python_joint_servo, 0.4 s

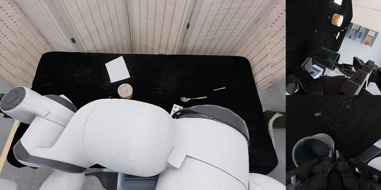R joints 42 24 25 -107 -11 128 67, 263 326 186, -2 1 -100, -64 -77 1, 6. L joints 64 33 -5 -102 -34 73 -2, 348 538 201, 9 -93 -35, 37 -29 88, 85. Camera 133 -9 861, 41 2 -91, 4 -100 -1
right.servo_j([0.726, 0.418, 0.443, -1.862, -0.190, 2.230, 1.162])
right.gripper.move(0.006)
left.servo_j([1.109, 0.578, -0.082, -1.773, -0.586, 1.282, -0.040])
left.gripper.move(0.085)

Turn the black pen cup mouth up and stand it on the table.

right.servo_j([0.810, 0.562, 0.409, -1.748, -0.267, 2.254, 1.202])
right.gripper.move(0.000)
left.servo_j([1.159, 0.625, -0.146, -1.721, -0.533, 1.270, 0.456])
